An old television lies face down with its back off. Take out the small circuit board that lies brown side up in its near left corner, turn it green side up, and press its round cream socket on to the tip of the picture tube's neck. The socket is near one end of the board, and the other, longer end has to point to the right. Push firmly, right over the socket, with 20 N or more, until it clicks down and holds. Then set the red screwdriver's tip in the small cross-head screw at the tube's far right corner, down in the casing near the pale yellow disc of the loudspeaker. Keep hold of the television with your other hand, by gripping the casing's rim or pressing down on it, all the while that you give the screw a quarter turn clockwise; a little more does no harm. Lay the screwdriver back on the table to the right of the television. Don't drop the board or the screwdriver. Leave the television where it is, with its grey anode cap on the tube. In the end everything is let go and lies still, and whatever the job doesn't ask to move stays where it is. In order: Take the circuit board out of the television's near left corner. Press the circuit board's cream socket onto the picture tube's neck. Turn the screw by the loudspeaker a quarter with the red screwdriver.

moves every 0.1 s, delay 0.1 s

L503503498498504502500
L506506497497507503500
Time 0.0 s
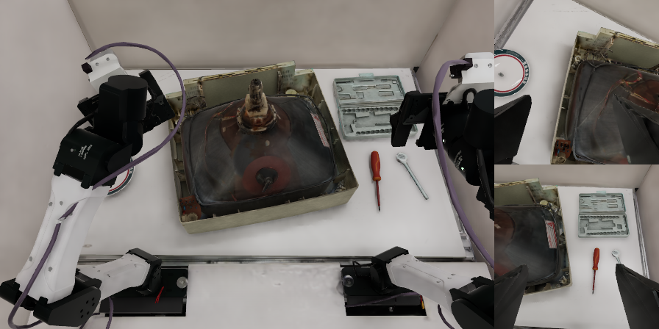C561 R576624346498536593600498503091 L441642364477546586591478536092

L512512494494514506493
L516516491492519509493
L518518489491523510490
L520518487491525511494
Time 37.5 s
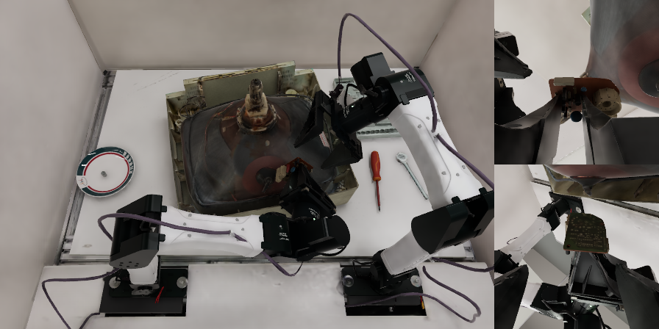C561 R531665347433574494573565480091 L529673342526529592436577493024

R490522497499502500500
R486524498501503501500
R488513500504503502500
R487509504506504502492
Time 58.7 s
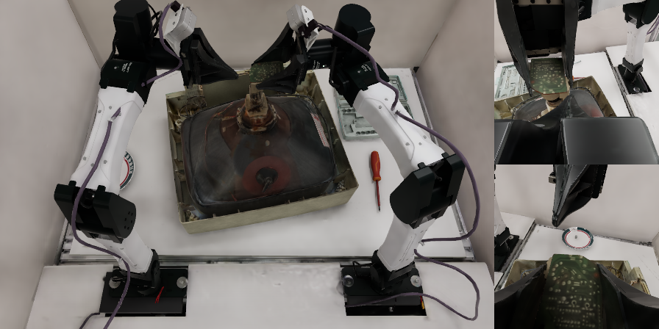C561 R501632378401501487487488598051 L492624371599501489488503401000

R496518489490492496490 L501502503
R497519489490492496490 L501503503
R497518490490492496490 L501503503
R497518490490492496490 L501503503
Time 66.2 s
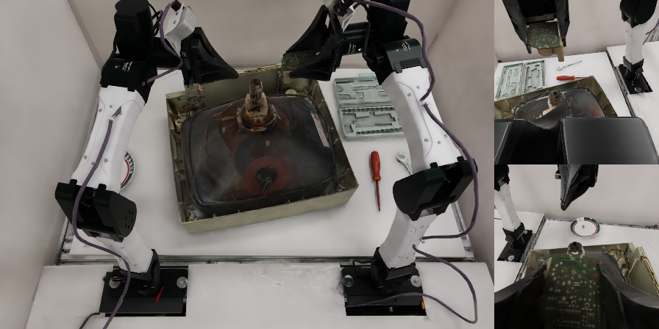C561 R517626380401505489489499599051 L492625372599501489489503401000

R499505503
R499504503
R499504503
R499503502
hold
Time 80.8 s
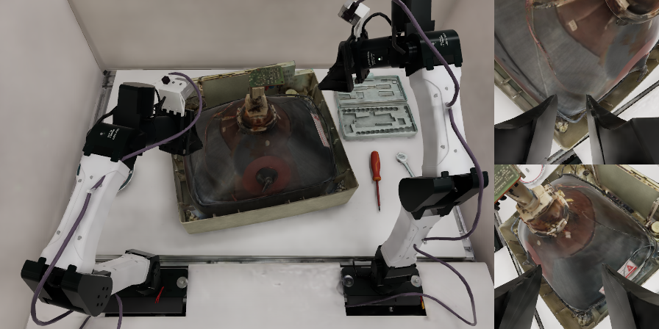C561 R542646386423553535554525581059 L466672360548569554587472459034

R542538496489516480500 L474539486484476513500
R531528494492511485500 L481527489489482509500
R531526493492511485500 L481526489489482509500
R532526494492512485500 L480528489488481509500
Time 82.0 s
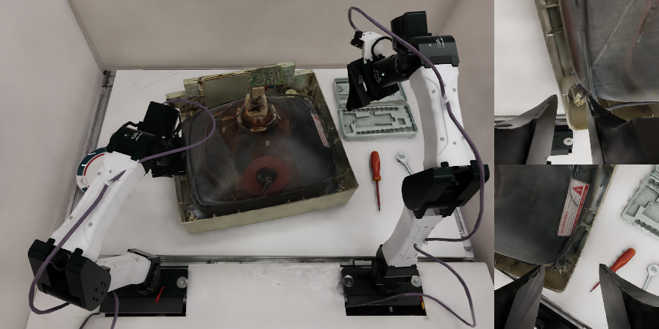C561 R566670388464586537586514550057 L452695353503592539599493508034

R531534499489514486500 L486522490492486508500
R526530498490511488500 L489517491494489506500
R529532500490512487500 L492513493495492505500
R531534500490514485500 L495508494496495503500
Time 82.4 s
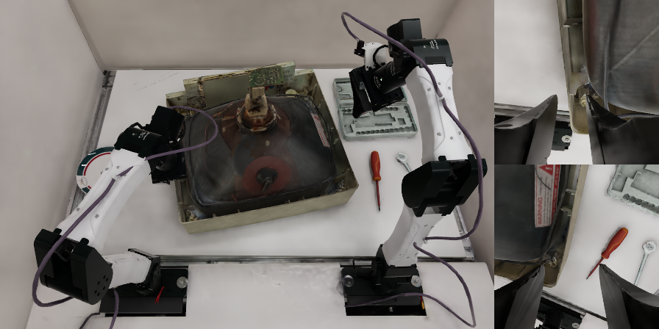C561 R572677388477592533592509539057 L450699352495594534598498517034

R534541498488516483500 L496506494497497503500
R536545499487518481500 L496506494497498502500
R536547498487518481500 L496506495497498502500
R535546497487518480500 L497506495497498502500
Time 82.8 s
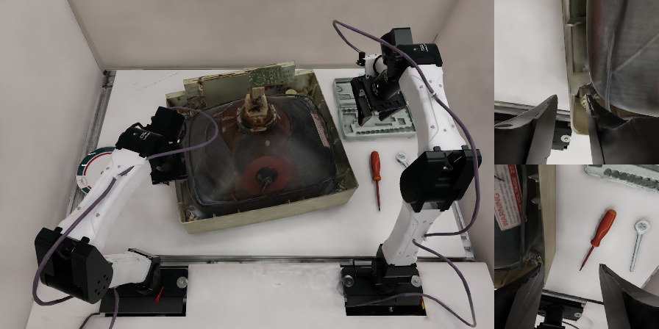C561 R581690388498598522597497523057 L449699351494594533598500519034

R532546494488518480500 L497504496498499502500
R530545493488518479500 L498503498
R525546490488518479500
R521545489488518479500
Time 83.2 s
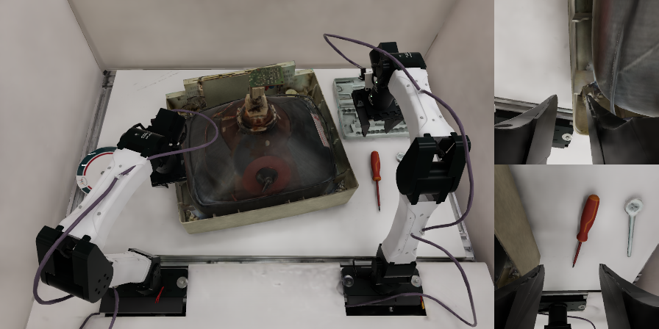C561 R587702387515598510598484509057 L448700350492595532598502520034

R514533489491513484500
R508528488492511485500
R504523487493509486500
R503523486493508487500
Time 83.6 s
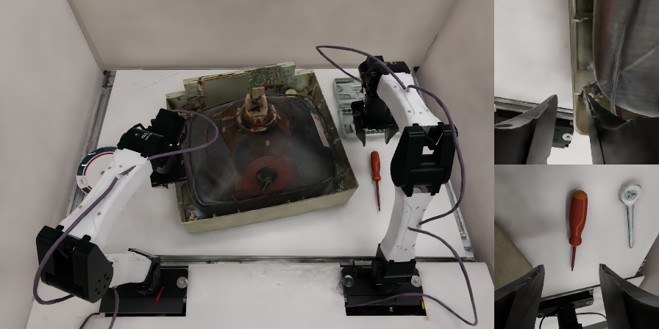C561 R589712385529596500596471497057 L448700350492595532598502520034

R503523485492507488500
R504518486493505490500
R505514487494504491500
R504511487495503491500
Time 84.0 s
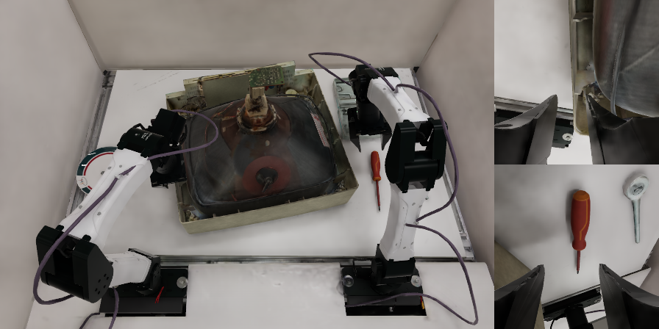C561 R589717384534594496594466492057 L448700350492595532598502520034

R504511486494502492500
R503512486493502492500
R503512486493502492500
R503511486493502492500
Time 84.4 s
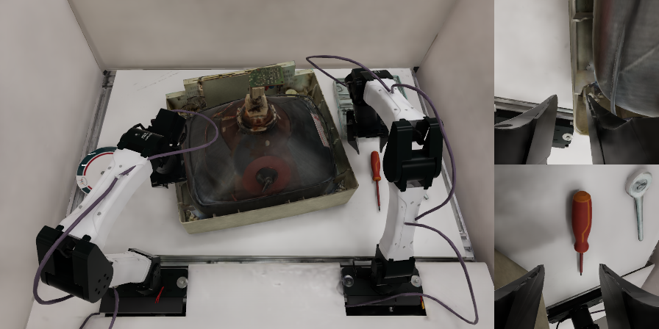C561 R588720383537593493592463489057 L448700350492595532598502520034

R504507486494501493500
R505504487494500494500
R506502487494499495500
R506502488494498495500
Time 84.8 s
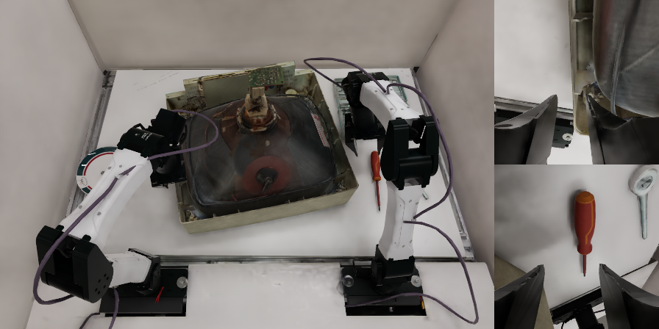C561 R588722383538592492591461487057 L448700350492595532598502520034

R506502488494498495500
R506502488494498495500
R505501488495498496500
R503500490495499497500
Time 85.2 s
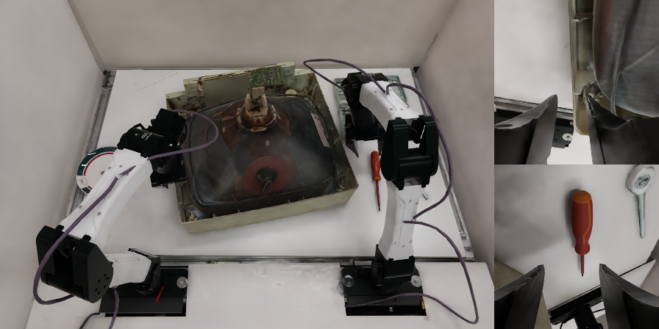C561 R589723381541590489590458489057 L448700350492595532598502520034

R502499493497499499500
R501497496
R500498498
R500498499
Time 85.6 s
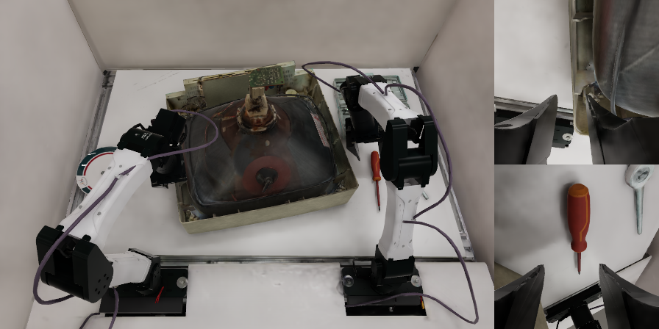C561 R589722380542590488589456490057 L448700350492595532598502520034

hold
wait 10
R504505500 L500504501
R509511499500499500500 L500509503
R514519498 L499518506
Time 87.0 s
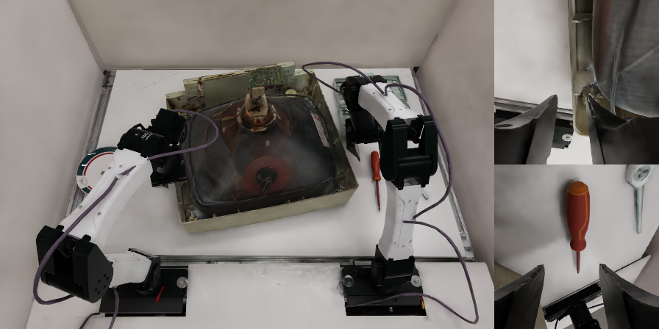C561 R589723379543589486590456492057 L448701350492594532598502520034

R516522501502498500500 L498522508
R515518505504499500500 L499519509
R513516508505499500500 L499518511
R510513510506499500500 L499516511
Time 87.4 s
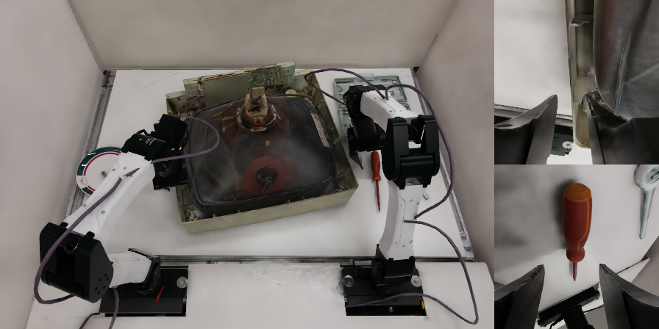C561 R593729376542589484590457495057 L449706351492594533598502519034

R509512508505500500500 L498517510
R509511507505500499500 L498516508
R508508507505500499500 L499513507
R508509506504500499500 L499512506
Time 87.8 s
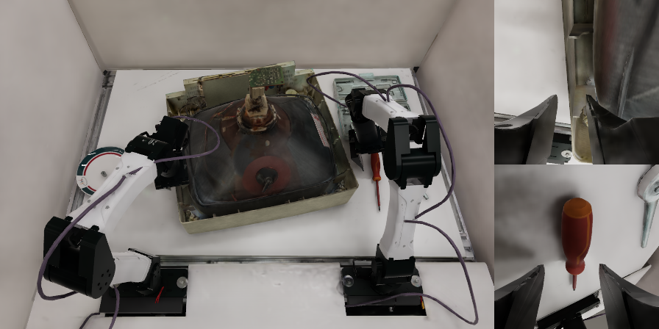C561 R594733377542590486590457495057 L448710353492594533598502519034

R508508506504501499500 L499512506
R509508506504501499500 L498513505
R508508506503501499500 L498513504
R507506505503501499500 L498510503
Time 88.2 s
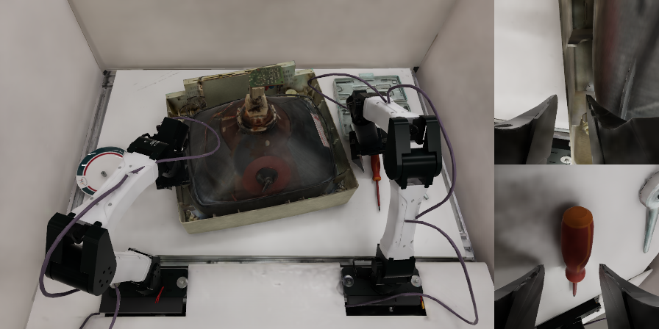C561 R595735377542590487590457495057 L448713354492594533598502519034

R505505506503501499500 L499507503
R505504505 L499505502
R505504504 L499505501
R505504504 L498505501
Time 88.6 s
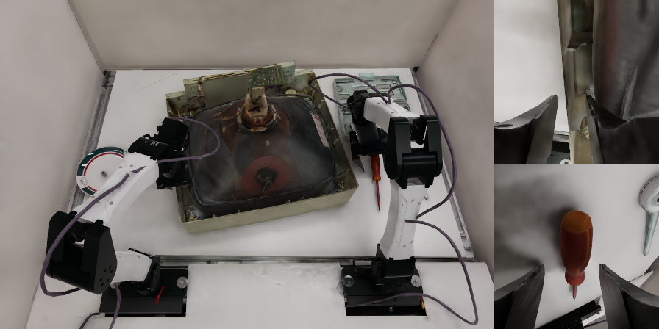C561 R596735377542590488590457494057 L448713355492594534598501519034

R505504503 L498505500
R504503503 L498504500
R503502502 L500502500
R503502502
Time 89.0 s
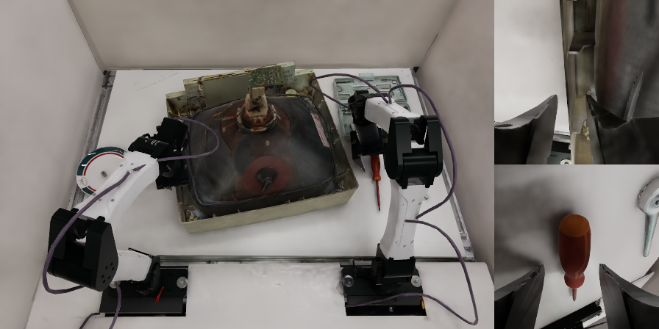C561 R596735378542590488590458494057 L448714355492594532598501519034

R503502502
R503502501
R503502501
R503502501500500499460 L500500500500500500466
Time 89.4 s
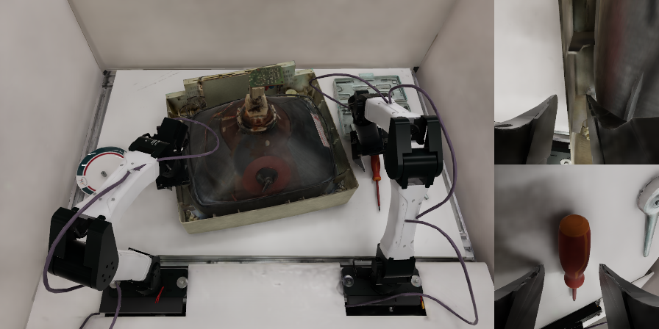C561 R596735378542590488590458494057 L448714355492594532598501519034

R503502501500500499460 L500500500500499500466
R501501500500500499460 L500500500500499500478
R498501499499500500472
R497501499499499500472
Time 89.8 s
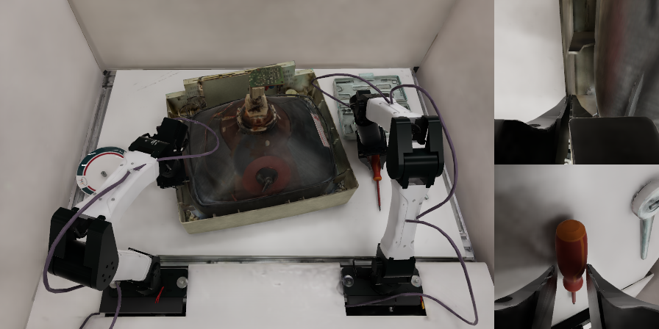C561 R597735378542590490590457492030 L448714355492594532598501519004

R498501499499499500472
R498501498
R499501498
R499501498
R499501499
R499501499
R499501499
R499501499
R499501499
R499501499
hold
R499501499
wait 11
R500488500500500502490 L500501500
R500476502501499502490 L501503500
R500463507505494507490 L501503500
R499451516510490512490 L501503500
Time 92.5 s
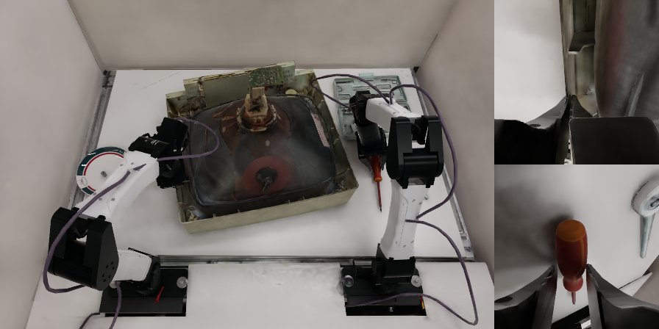C561 R597735377542590487590457495030 L448714355492594532598501520004

R495443525516486515490 L501503500
R492437531520484516490 L501503500
R488438533522483516490 L501503500
R484443533522482517490 L501503500
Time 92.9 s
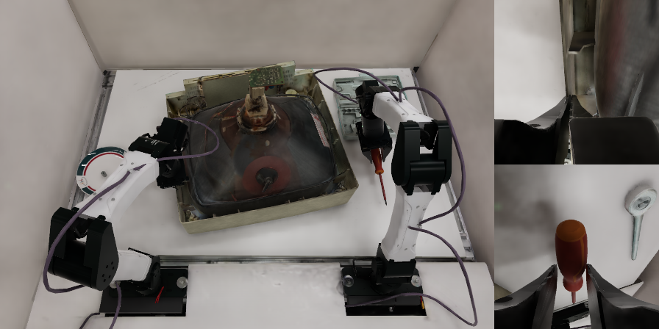C561 R594724382530595501595470505030 L448714355492594532598501520004

R481447534522482517490 L501503500
R479447536523481517490 L501503500
R478444539525481517490 L501503500
R476442540527481517490 L501503500
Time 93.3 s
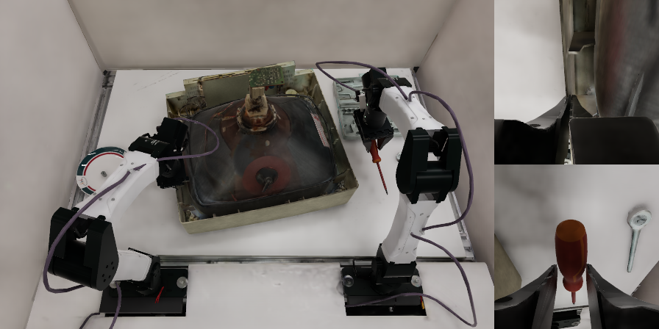C561 R588716387514598514597484519030 L448714355492594532598501520004

R475439540528481517490 L501503500
R474438540529481517490 L501503500
R474436540529481517490 L501503500
R473435540530482518490 L501503500
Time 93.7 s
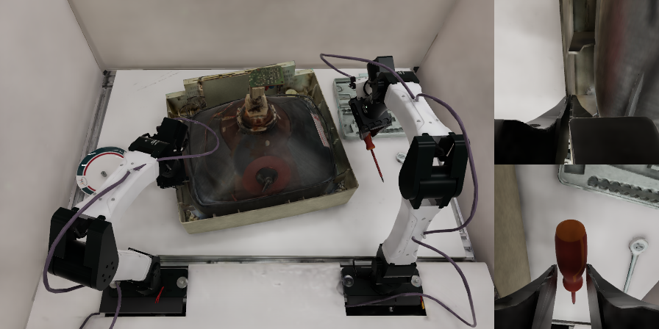C561 R582708394496596528594494533030 L448714355492594532598501520004

R473433539530481518490 L501503500
R473431538531481518490 L501503500
R480438532527486514490 L501503500
R480436531527486515490 L501503500
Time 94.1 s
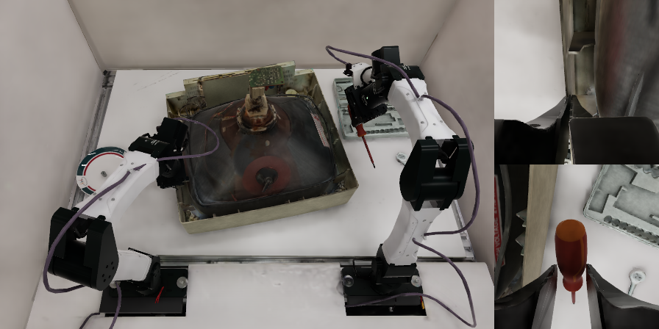C561 R574701400478590538589502546030 L448714355492594532598501520004

R479433531528486516490 L501503500
R476427533530483518490 L501503500
R482434529528487514490 L501503500
R480433529528486515490 L501503500
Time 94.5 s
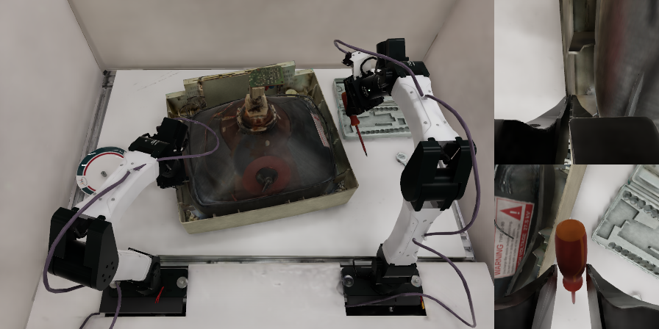C561 R569694406463581545582507556030 L448714355492594532598501520004

R479433528528485516490 L501503500
R476427530530483518490 L501503500
R481434527527486515490 L501503500
R480437526527485515490 L501503500
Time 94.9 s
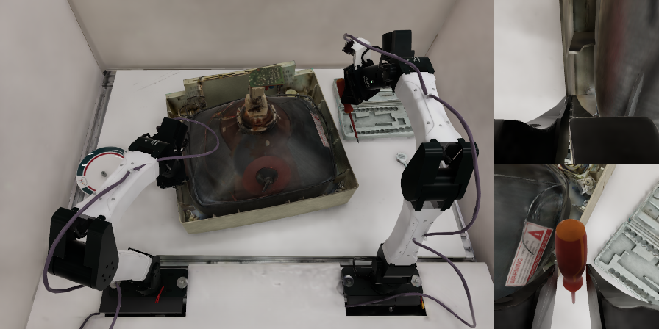C561 R564685410449570550575508566030 L448714355492594532598501520004

R478441525526484516490 L501503500
R475440527527481518490 L501503500
R473438528528480519490 L501503500
R472437527528478520490 L501503500
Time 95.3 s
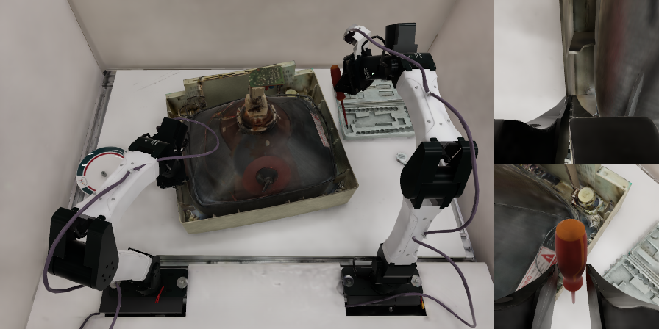C561 R557678416435557550565509575030 L448714355492594532598501520004

R471438524529478520490 L501503500
R471440521528477520490 L501503500
R472443517528476520490 L501503500
R474446515527476519490 L501503500
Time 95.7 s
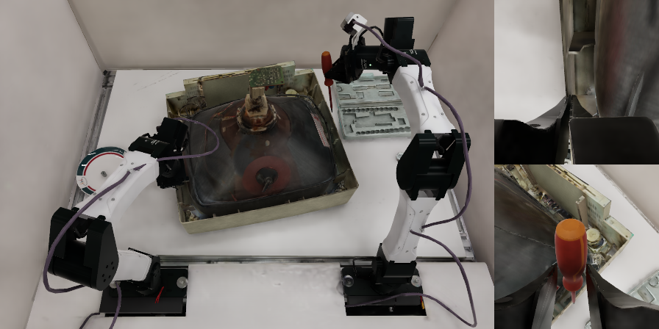C561 R550673423419538545551507586030 L448714355492594532598501520004

R477450511526475519490 L501503500
R483463508525476517490 L501503500
R488474505523476516490 L501503500
R495484501520482511490 L501503500
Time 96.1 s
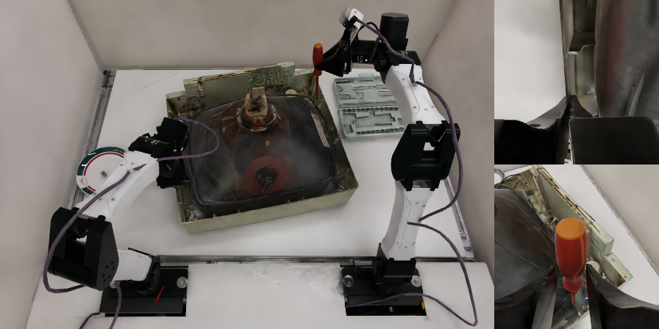C561 R544671428408520533534502594030 L448714355492594532598501520004

R500491498516487508490 L501503500
R504494496513491505490 L501503500
R505490497512494504490 L501503500
R507487498512495503490 L501503500
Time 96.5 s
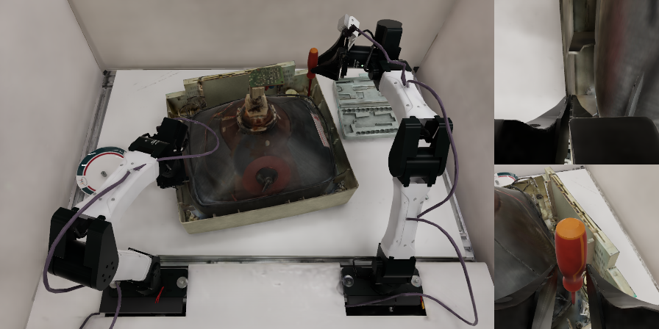C561 R542676428404513526526498596030 L448714355492594532598501520004

R507487499510496502490 L501503500
R507487499509496502490 L501503500
R507488499509497502490 L501503500
R508489499509497502490 L501503500
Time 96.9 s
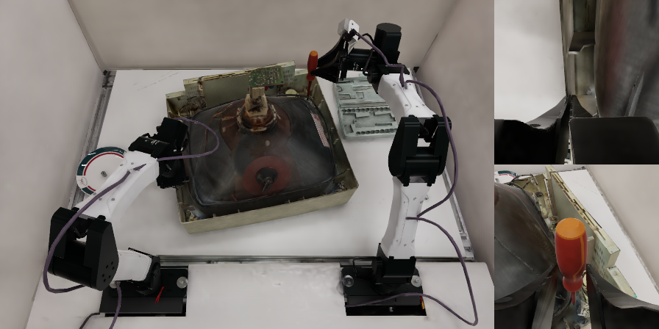C561 R542679428404512526525497597030 L448714355492594532598501520004

R508490499509497502490 L501503500
R508487499509497502490 L501503500
R507484499508497502490 L501503500
R506482498508497502490 L501503500
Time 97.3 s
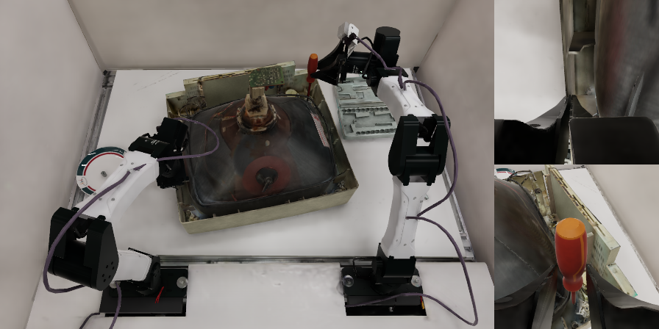C561 R543681429404512526525496597030 L448714355492594532598501520004

R506481498508497502490 L501503500
R506480497508497501490 L501503500
R506481497507497501490 L501503500
R506482497506498501490 L501503500
